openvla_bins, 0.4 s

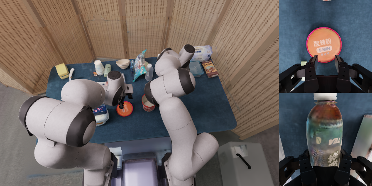R 289 -168 1307, -5 31 95, -99 14 -9, 53. L -122 75 1119, 2 51 86, 16 85 -51, 38. Camera 1117, -1 -49 -87

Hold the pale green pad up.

112 157 84 65 118 194 42 66 100 151 118 131 129 114
